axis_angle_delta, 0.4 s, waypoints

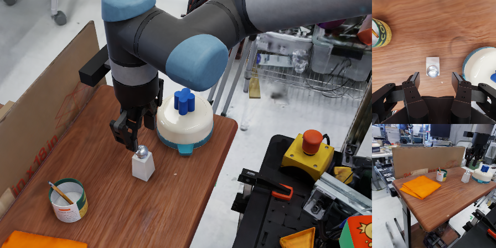R 631 -64 117, 1 0 -100, -8 -100 0, 52. Camera 330 418 764, 27 -61 -74, -92 -40 0

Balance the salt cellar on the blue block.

position: 0.0 0.5 -0.9; rotation: 0.25 0.05 0.97 1.2; gripper: 5.2
